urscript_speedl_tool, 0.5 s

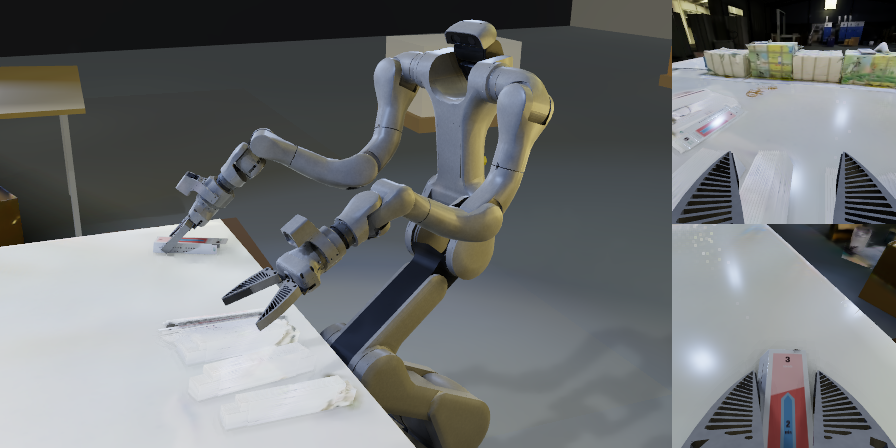R -467 795 2028, -68 73 6, 3 -5 100, 69. L -177 669 1342, -74 41 -54, -59 1 81, 119. Base. Camera 816, 0 34 94, 100 0 0

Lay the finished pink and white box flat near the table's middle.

speedl(in_tool([0.002, -0.005, -0.001, 0.01, 0.01, 0.00]), a=5) # right
rq_move(155) # right
speedl(in_tool([0.000, 0.000, 0.000, 0.00, 0.00, 0.00]), a=5) # left
rq_move(2) # left
set_base([0.000, 0.000, 0.000])
